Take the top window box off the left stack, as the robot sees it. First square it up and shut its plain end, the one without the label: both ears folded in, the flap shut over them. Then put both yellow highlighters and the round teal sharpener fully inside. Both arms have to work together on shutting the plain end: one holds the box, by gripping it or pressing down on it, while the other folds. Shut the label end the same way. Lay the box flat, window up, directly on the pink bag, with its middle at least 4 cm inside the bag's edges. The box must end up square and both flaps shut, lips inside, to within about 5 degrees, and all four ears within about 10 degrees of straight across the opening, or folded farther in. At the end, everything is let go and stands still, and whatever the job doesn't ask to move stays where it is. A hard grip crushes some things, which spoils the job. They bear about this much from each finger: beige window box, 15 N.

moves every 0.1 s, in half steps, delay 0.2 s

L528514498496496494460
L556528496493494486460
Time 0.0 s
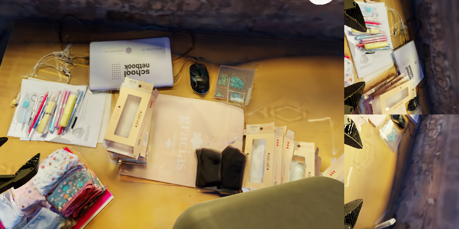C572 R630660302473556578594498533092e589656204 L406663285532559574591502459092e437644174

L597546494487492477460
L619558491484488471460e544492473
L635562490484490469463e548490469
L629564484482490471473
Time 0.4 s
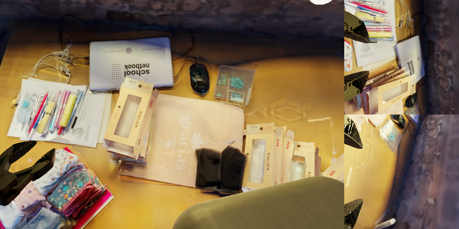C572 R630660302473556578594498533092e589656204 L419669285534560572593489466050e442645172

L605546491488492475486
L577534491489496481495
L536518494495498492500
L514506499e494494494
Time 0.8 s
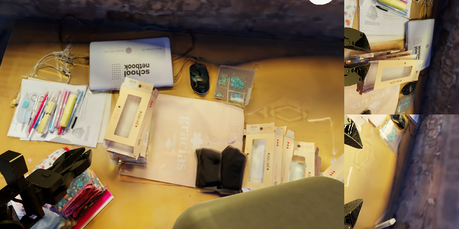C572 R630660302473556578594498533092e589656204 L441680283540560569591468475019e449642167

hold
hold
hold
hold
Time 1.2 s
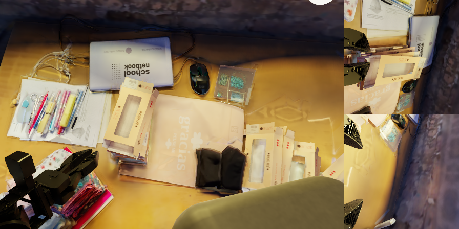C572 R630660302473556578594498533092e589656204 L444681283541560569591466476018e449641166

R470502502499504512463 L509518515
R439506506500508524463 L518534529498502498500
R391508511501512542468 L524536534e469510520
R363508513500518556483e457500449 L522530531e465504516
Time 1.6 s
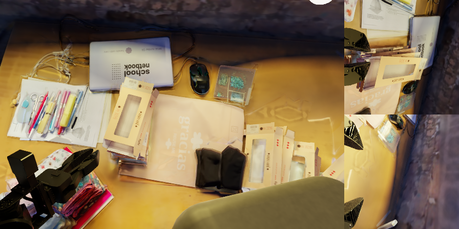C572 R627661302472555579595504531081e587657203 L444684284541560568591466476018e448642167

R347510512502518562495e480490409 L518530525
R348518502498518564500 L520526527
R336520502497522574500e490464365 L520522529
R312522500494528590500e496442337 L518520527e469502514
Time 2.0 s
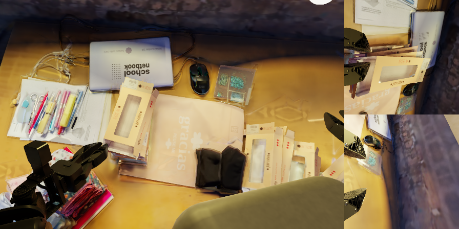C572 R603662306464541584591536521056e579657195 L448690290542561568590465475018e443643170

R284522500493534606500e483430333 L513512515500502498487e462492504
R268526495488538622500e472426342 L506506498498502500487
R266538489482542629500e462430369 L502502496500500504491
R283556484476536623500e460448411 L504500498503500508500
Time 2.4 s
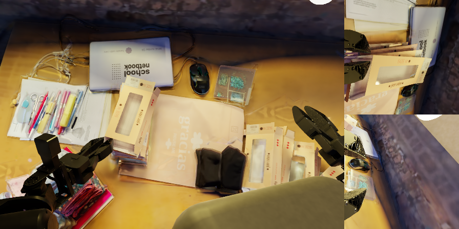C572 R580661311460523588577561519056e578652179 L451693295543560568590464475010e439644172

R295560485479526603500e461474457 L502500498507500522500e474472474
R310544490489516577500 L504500498510500535500e466462468
R360520495497508548500 L510502493510504539500
R406508502500504532500e492516524 L515502491508502537500
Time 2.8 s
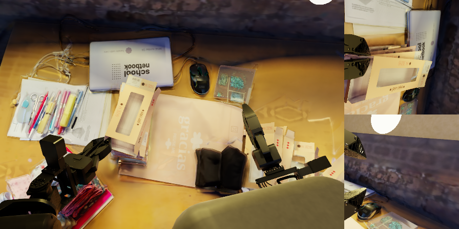C572 R544667311472504596520598501056e572645165 L450693295534562571594477475003e437641169

R458502503499502516500e517514521 L514502493504502524500
R476500498 L514500495503502512500e470482496
R496498500 L506500498502502506500e472486500
Re512504505 L506502496
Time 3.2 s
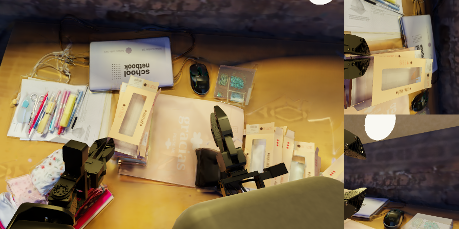C572 R528669311475500597500600500056e569647168 L451693295520564574597500474002e434636165

Re512504505 L504502498
L502502498
hold
hold
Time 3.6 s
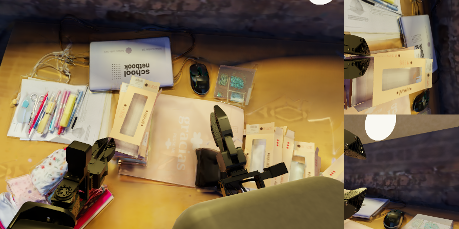C572 R528668311475500597500600500056e571647168 L452693295520564574596502473002e431635165

L502502498500500500496
hold
hold
L498500500500500500506
hold
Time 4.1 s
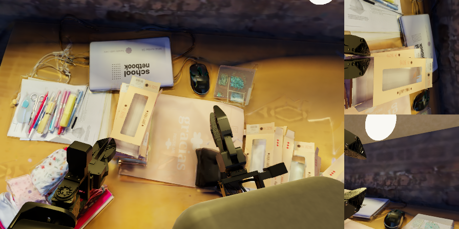C572 R528669311475500597500600500056e571647169 L452693294520564574596502473002e431635165

L500474502
L502448502
L523428523502506500500
L544426539504512500500e472538564
L576436563506522500500e463556608
L595454576504528500500
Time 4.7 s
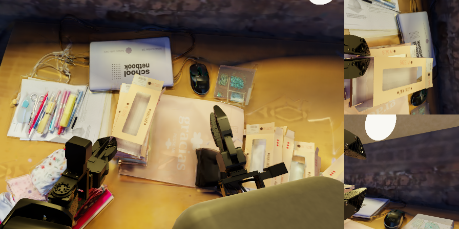C572 R528669311475500597500600500056e571647169 L456685295523566572595500470002e430638170

L613458583502532498500
L613460583504532498500
L609460583504530498500
L607466575502530498500
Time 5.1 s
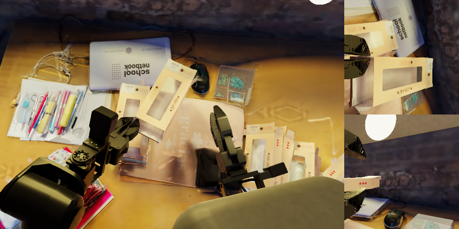C572 R528669311475500597500600500056e571647169 L475678308536566566588499452002e426649196

L584470559502522498500
L557478542502516500500
L531488522502508500500e495492544
L511492511e491494517
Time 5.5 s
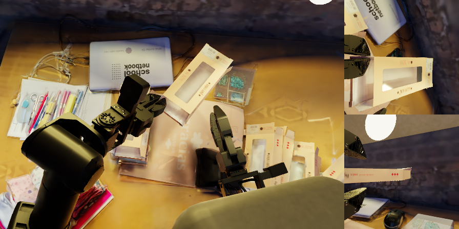C572 R528669311475500597500600500056e571647169 L493672321548565559578499438002e428652222

L496498506
L498496504
L498496504
L500496504
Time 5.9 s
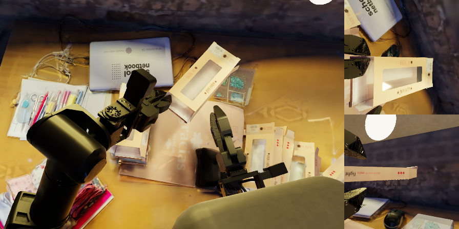C572 R528669311475500597500600500056e571648170 L496672322549565558577499436002e427651226

L500496502
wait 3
R496498532498500498500
R492496562496500496500
R487488581
R487492585e509538587
R487496571500502500489e519532579
R482494555502498498489 Le484492505
